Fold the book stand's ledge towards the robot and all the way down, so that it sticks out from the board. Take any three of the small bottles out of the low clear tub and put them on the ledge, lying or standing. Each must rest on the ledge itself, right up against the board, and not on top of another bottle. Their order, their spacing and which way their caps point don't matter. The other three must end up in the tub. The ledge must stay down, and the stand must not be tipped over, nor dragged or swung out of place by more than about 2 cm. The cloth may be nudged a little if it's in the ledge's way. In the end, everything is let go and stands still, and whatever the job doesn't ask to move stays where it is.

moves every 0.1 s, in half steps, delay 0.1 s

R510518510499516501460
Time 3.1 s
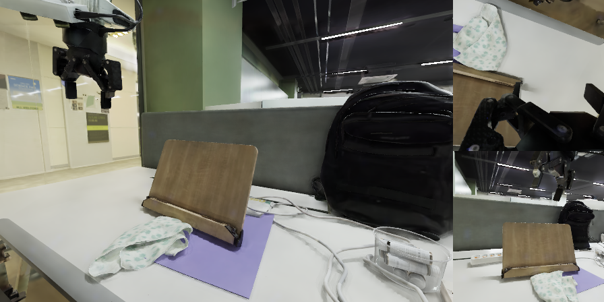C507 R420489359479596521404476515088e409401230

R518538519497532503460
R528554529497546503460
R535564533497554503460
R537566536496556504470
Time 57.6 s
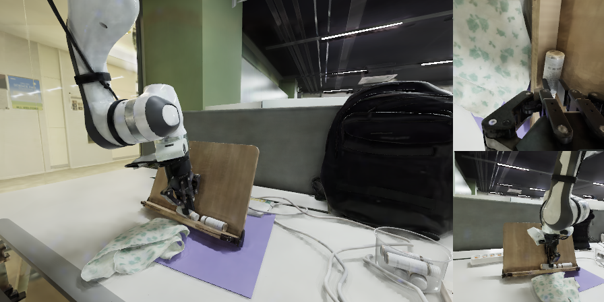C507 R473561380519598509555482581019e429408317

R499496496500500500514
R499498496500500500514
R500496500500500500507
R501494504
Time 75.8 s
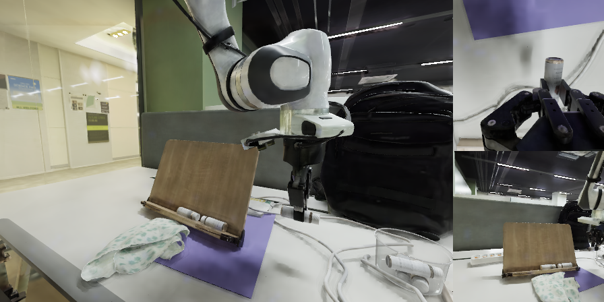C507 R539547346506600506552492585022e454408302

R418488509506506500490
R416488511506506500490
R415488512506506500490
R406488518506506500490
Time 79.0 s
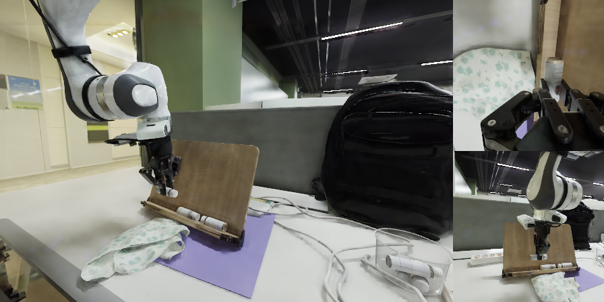C507 R454549386508599514554484583022e423401307

R478528538
R495536530
R511540523
R518542519
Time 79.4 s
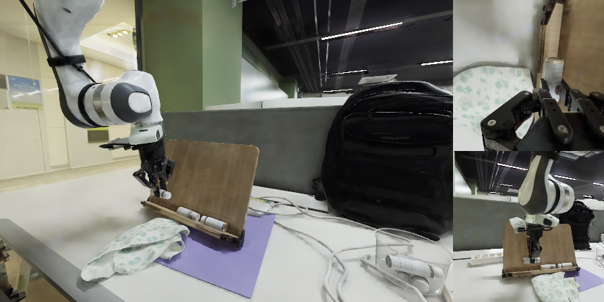C507 R448553391509599514553483583022e420403311

R515540516
R512536516
R511528514501506501490
R510526516501506501490
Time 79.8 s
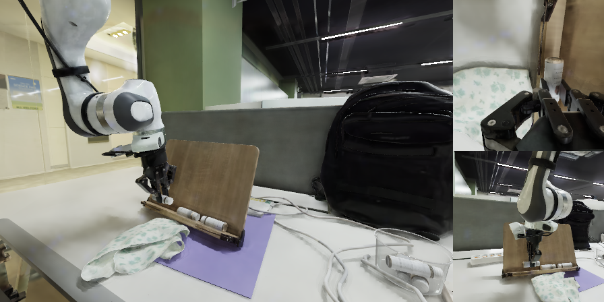C507 R450558391510598514553483583022e420406316

R508524514503506503490
R508526514503506503490
R508526514503506503490
R508520512500506503490
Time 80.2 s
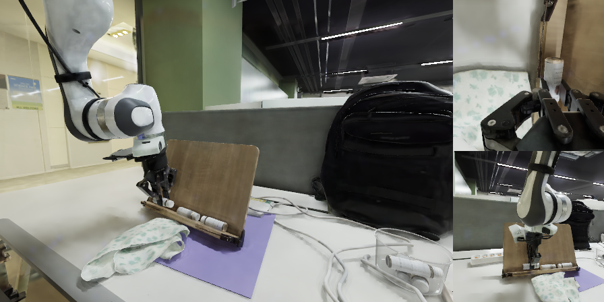C507 R450560392511598514553482583022e421408318

R508514512500506503490
R505508511500506503490
R505506511500506503490
R505506509500506503490
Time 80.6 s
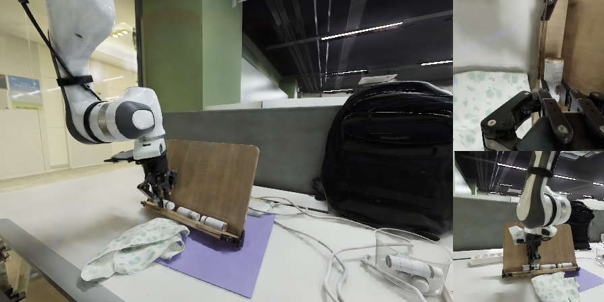C507 R450562392511598514553482583022e421409320

R504506507500506503490
R503508506
R503506503
R501504501
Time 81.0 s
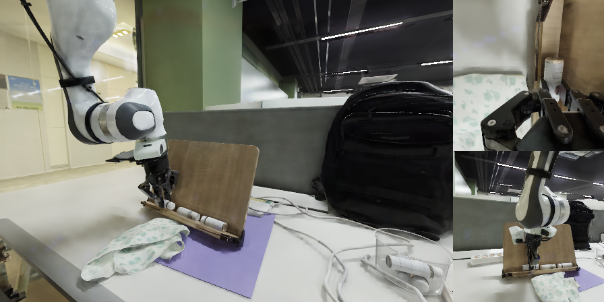C507 R451562393511598515556482581022e421409320

hold
hold
hold
hold
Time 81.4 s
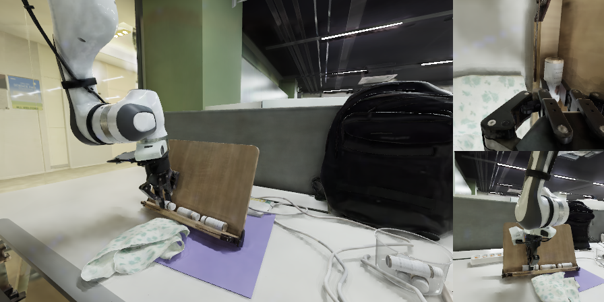C507 R451563394510598514556482581022e421410321

hold
hold
hold
hold
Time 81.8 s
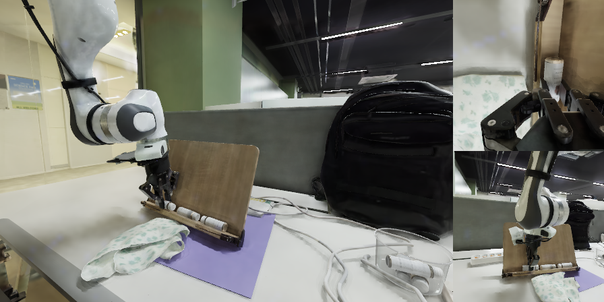C507 R451563393510598514555483581022e421410321

hold
R500496500500500500514
R500496500500500500509
R500496500500500500509
hold
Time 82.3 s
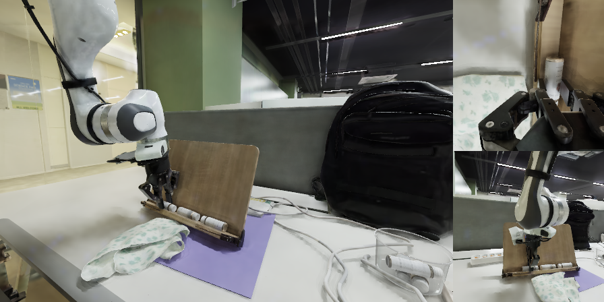C507 R451563394510598514555483581030e421410321

R500498497
R500498497
R500498497
R500498497
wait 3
R497470491
R495442489
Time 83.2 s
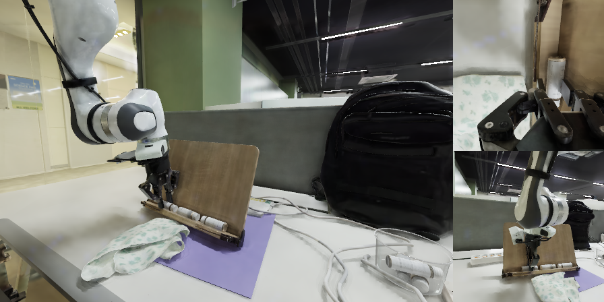C507 R451562394510599514556483581031e421409320

R491414479500500500513
R482398470501498499513
R476392454501498499511
R469392441
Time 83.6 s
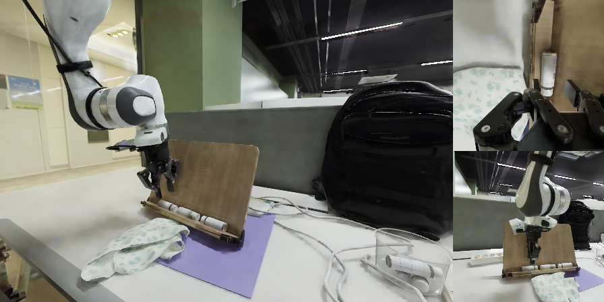C507 R451552393510599514555483582043e420404312

R473424448
R481454463
R489482477
R496498487
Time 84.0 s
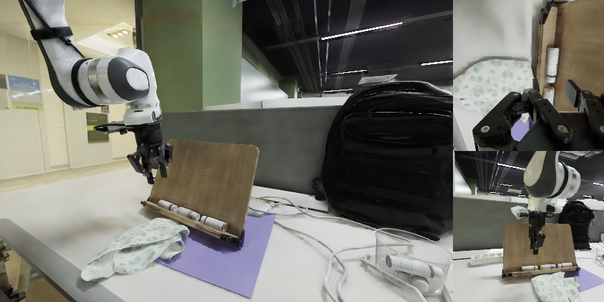C507 R447540387509599514554483582044e420397299

R497504494
R499504499
hold
hold
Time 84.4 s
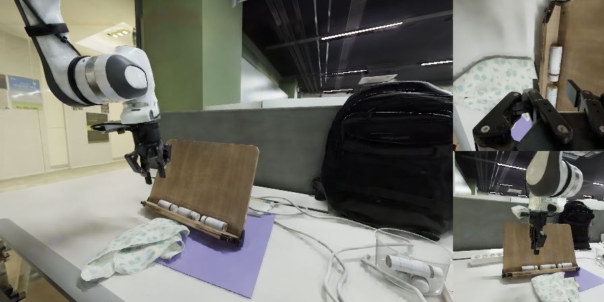C507 R447540386510599514555483582044e420396297

hold
R503502503
hold
hold
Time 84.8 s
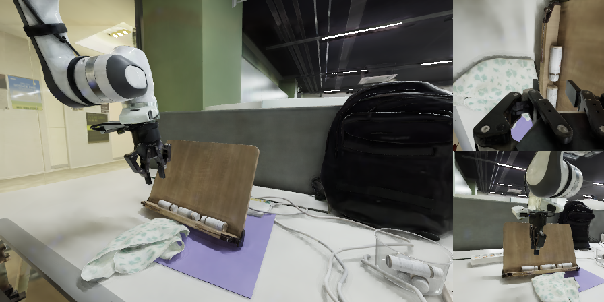C507 R447540386510599514555483582044e420396297

hold
hold
hold
hold
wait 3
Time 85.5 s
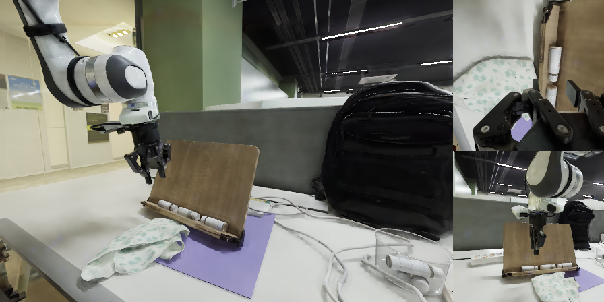C507 R447540386510598515555482581044e420396297

hold
hold
hold
hold
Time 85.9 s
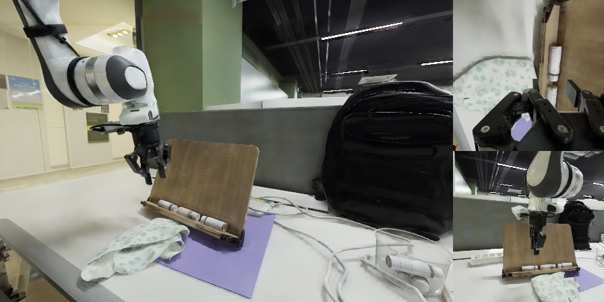C507 R447540386510598514555482581044e420396297

hold
hold
hold
hold
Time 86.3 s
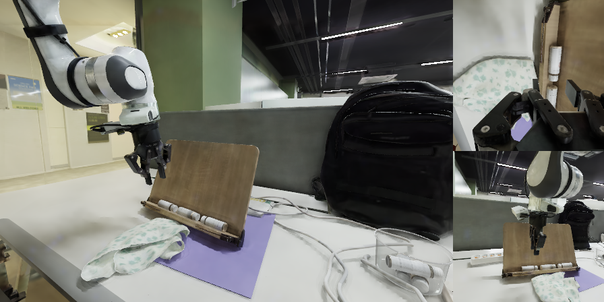C507 R447540386510598514555482581044e420396297

hold
hold
hold
hold
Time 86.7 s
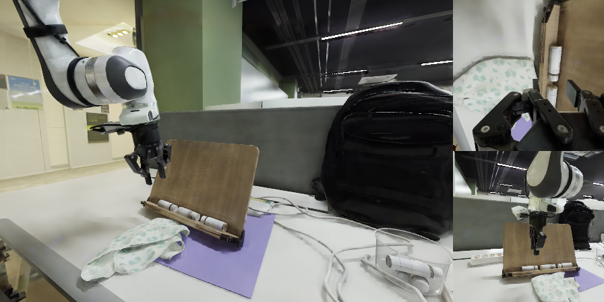C507 R447540386510598514555482581044e420396297

done
